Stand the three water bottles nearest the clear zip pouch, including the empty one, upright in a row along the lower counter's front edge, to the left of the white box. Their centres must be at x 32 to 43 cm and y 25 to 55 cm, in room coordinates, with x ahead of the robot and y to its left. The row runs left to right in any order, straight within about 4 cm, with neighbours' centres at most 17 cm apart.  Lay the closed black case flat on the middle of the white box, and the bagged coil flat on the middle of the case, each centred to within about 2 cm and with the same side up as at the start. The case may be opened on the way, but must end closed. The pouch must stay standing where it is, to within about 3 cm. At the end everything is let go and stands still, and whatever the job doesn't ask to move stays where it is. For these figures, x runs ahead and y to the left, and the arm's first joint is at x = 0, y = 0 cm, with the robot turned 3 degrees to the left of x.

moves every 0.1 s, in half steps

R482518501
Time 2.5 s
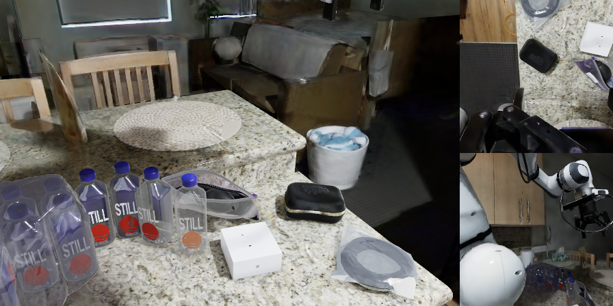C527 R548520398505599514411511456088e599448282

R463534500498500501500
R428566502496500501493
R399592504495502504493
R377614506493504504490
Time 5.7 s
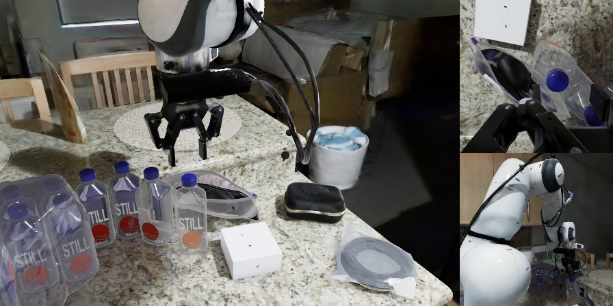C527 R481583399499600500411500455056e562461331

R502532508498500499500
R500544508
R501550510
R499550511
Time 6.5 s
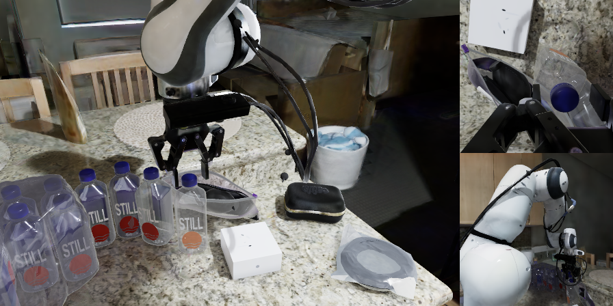C527 R482594399502600497411500455056e559466335

R495518512505502505500
R495508512505502503490
R496504509505500503490
R496502509505500503460
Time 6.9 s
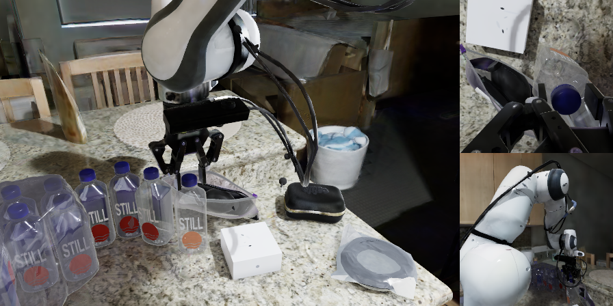C527 R482596399501600498411500455045e558467336

R496502509503500503460
R498502507503500503460
R499504504502500501466
R498488492502500501469
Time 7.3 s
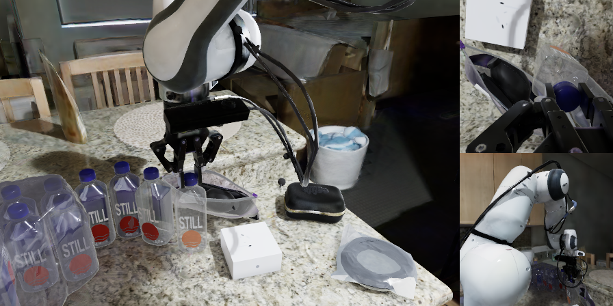C527 R481596400500600499410500456031e558467336

R497472482501500502469
R497452476500500500469
R498434471
R503440474
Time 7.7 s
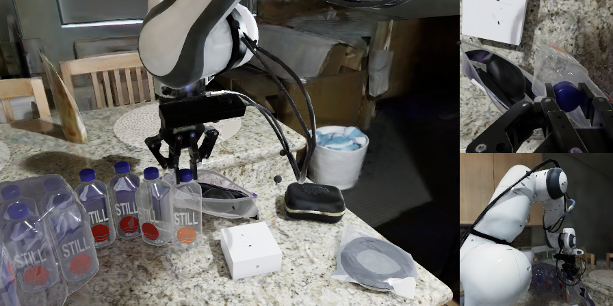C527 R479592400499600501411500455031e558466335

R511454474
R516470475
R518484474495502497490
R516488475493502498490
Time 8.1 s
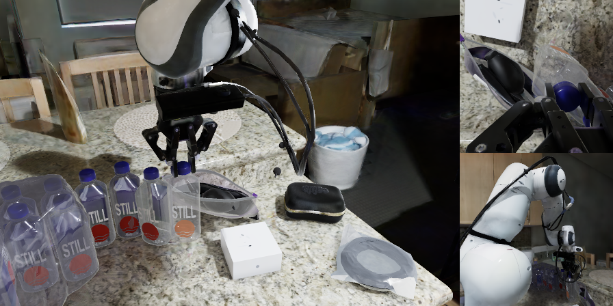C527 R479589399499600502411500455031e559464333

R516488477495502497490
R513486480
R508486485
R503490489
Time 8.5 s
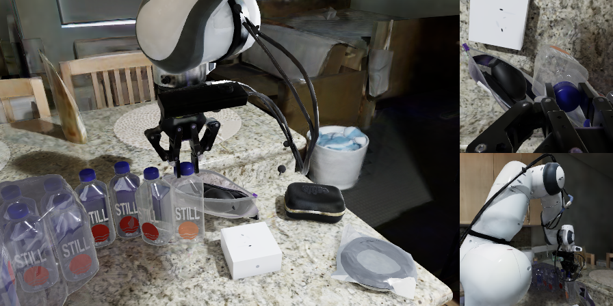C527 R481588397500600500410500456031e560463332

R501496496
hold
R499504502
R499504504
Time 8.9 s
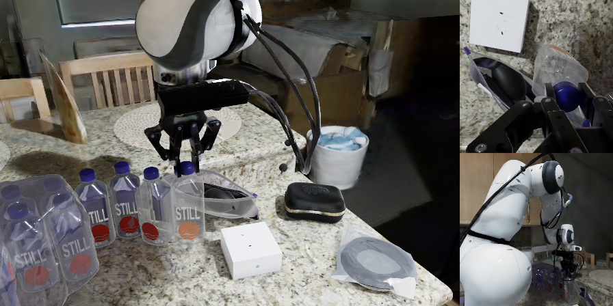C527 R481587396500600500410500456031e561462331

R497504505
R497504505
R497504505
R497504503
R497504503
R496504501
R496504501
R497504503
R497502503
R495500505
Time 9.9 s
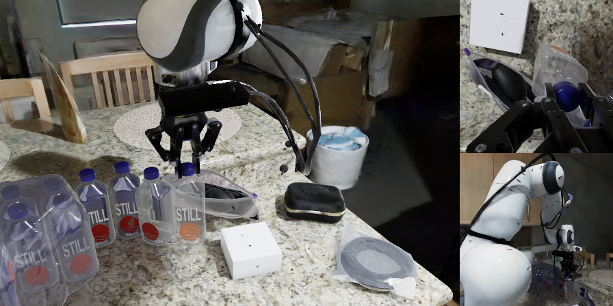C527 R481587396500600500410500456031e561462331

R495500505
R495498505
R495500504
R497500503
R494500487
R492500471
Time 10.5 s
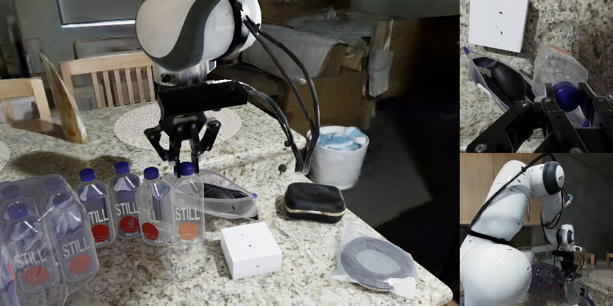C527 R480587396500600500410500456031e560462331

R485500438
R480500408
R470500371
R466494343
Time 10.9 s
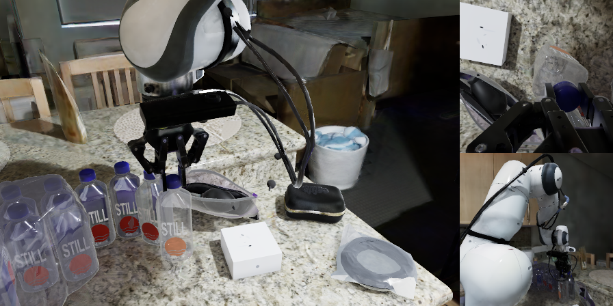C527 R474589384500600498411499455031e559462329

R458490329
R454486324
R446486330
R440488338
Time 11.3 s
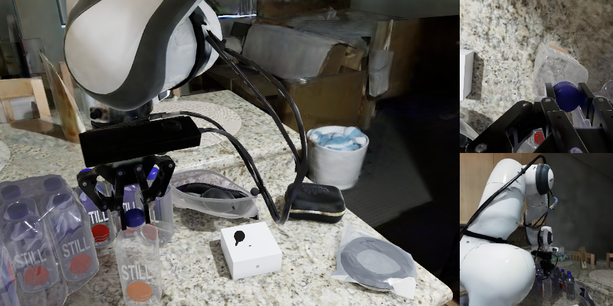C527 R463588358500600497411498455031e556460321

R431490351
R423492360506502498490
R418496380
R414504395
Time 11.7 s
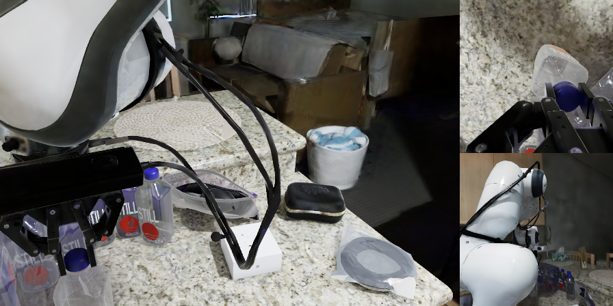C527 R451587335498600498411497455031e552461316

R435524431
R458540460505502495490
R480546489505502495490
R493544504505500495490
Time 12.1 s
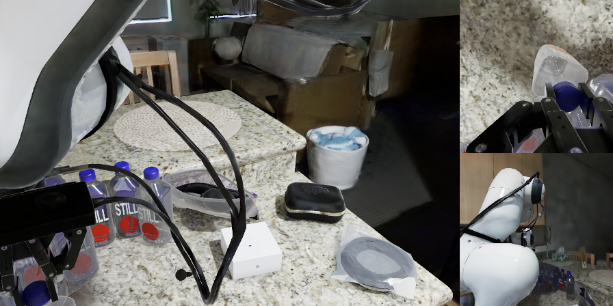C527 R444591326499600497411498455031e546464316

R498536509505500496490
R498530509
R498520507
R500514506506500500490
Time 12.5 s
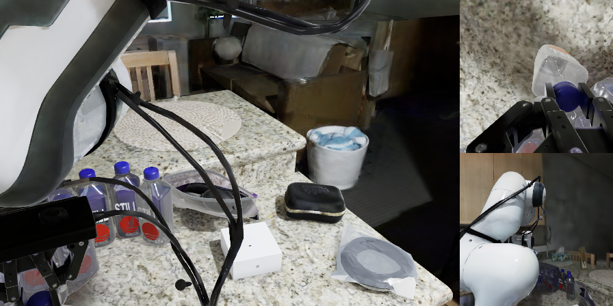C527 R443595327500600497411498455031e544467317

R500506506506500500490
R500502506506500500490
R502502506506500500525
R502500506506500500525
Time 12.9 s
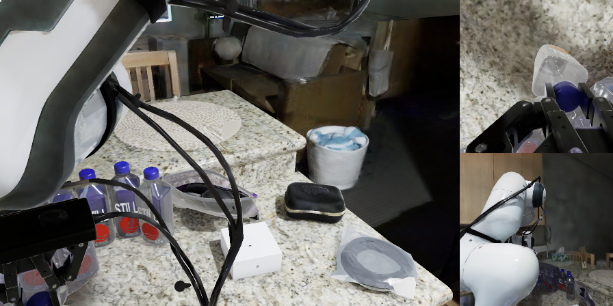C527 R443596327499600498411498455034e543467317

R502500506506500498525
R502500501504500499518
R502498501502500499508
hold
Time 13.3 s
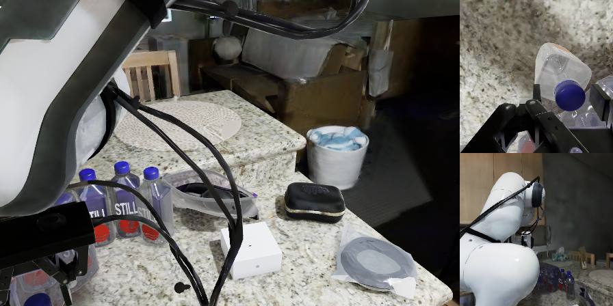C527 R443596327500600499411499455056e543467317

R502498501
R502498501
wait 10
R504474499
R504448499
R509412524
R519384546
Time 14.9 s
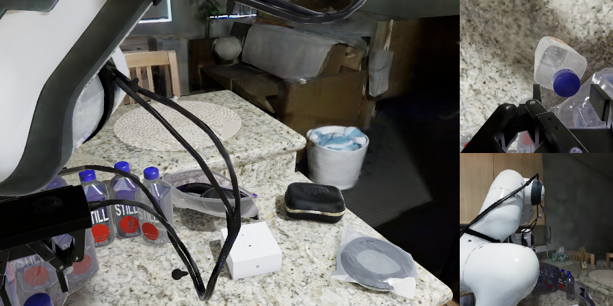C527 R442589330498600501410499456056e546465316

R533408595
R542442634495498497500
R548484661493498496500
R548512671493498496500
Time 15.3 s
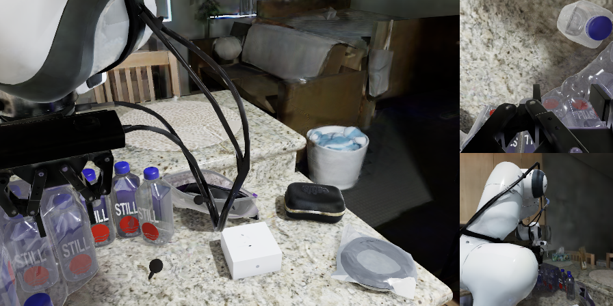C527 R449579350498600504410500457056e552461318

R545522672491496496500
R535522667491496496500
R528522665491496496500
R524522666489496499500
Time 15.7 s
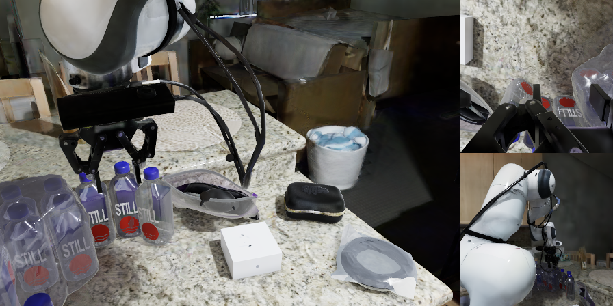C527 R457580377499600504409501458056e553463326

R521524662489494499500
R518524659489494499500
R510524632489494499500
R502522603489496499500
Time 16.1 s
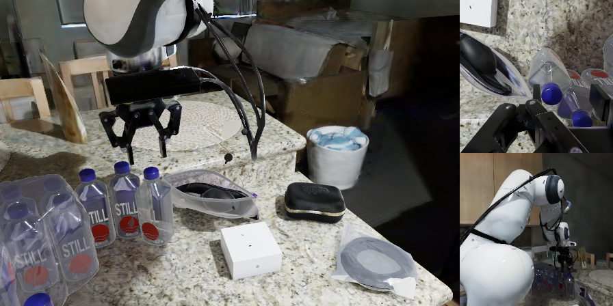C527 R463582401500600504410502457056e553469334

R492518558490496501500
R484514525490496501500
R483512505490496501500
R487510497492496500500
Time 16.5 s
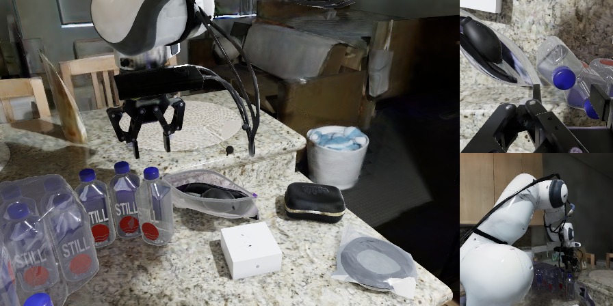C527 R463583407500600504409501457056e551472338

R488508495492494500500
R488508495492494500500
R489508497492496500500
R491508498
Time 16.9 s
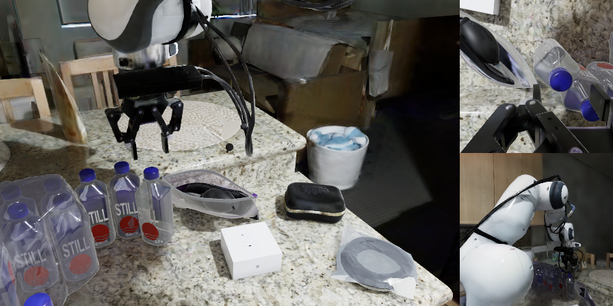C527 R462583406500600500410500456056e551473338

R494506500
R498504501
hold
hold
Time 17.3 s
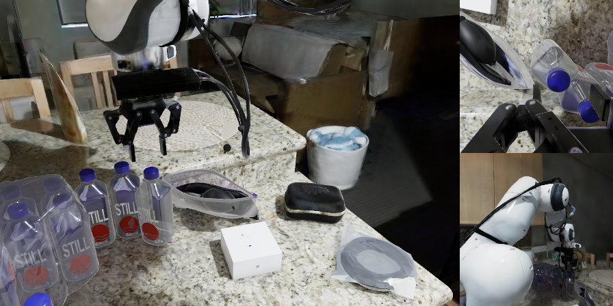C527 R461585406500600499411499455056e550474339

R504496499
R504496499
R504496499
R504496499
R504496499
R504496499
R504496499
R502512499
R502526501
R501540502
R501550502
R499556504
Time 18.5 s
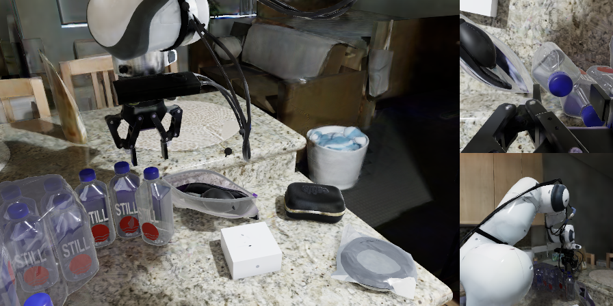C527 R462587406501600498410500455056e549475340

R495556505
R494554508
R494552510505500503500
R494540510507500502500
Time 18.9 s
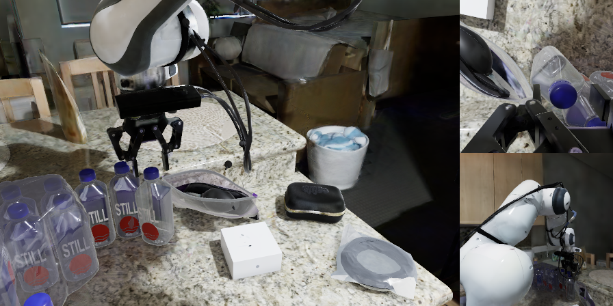C527 R462593405501600497410499455056e548478342

R495530512507500502500
R495520512507500502490
R497516513507500502490
R497514513507500502460
